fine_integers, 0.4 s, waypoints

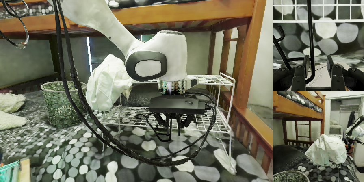R 591 -145 224, 15 8 -99, 65 -76 4, 36. Camera 213 -501 538, 51 81 -29, 84 -54 -4
59093,-14520,22418,-29160,-10878,-2634,3594

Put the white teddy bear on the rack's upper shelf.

51352,-17867,30874,-29074,-10897,-2609,3606
